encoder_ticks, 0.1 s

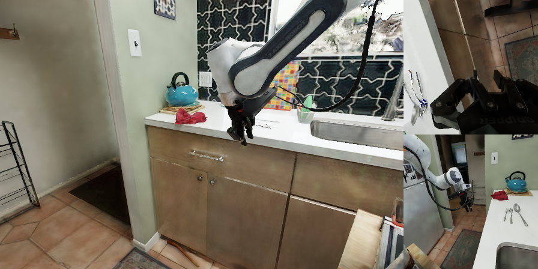R joints -3 0 6 -129 -28 121 21, 496 -62 35, -9 -41 -91, 1 91 -41, 39. Camera 137 522 298, 67 -66 -34, -70 -71 0
2009,2050,2120,576,1728,3426,2282,39

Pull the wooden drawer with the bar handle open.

2038,2157,2134,665,1610,3421,2364,40
